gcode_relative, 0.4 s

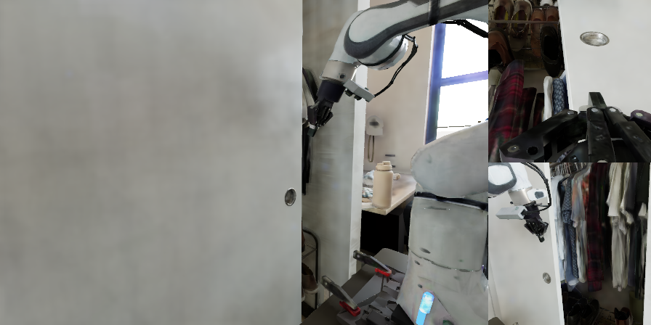R 341 -27 415, 41 10 -91, -7 99 8, 1. Camera -63 568 400, 79 -60 -12, -60 -80 -3

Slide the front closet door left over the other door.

G91 G1 X14.6 Y-42.6 Z29.6 A-0.1 B-14.1 C6.0 S0.0
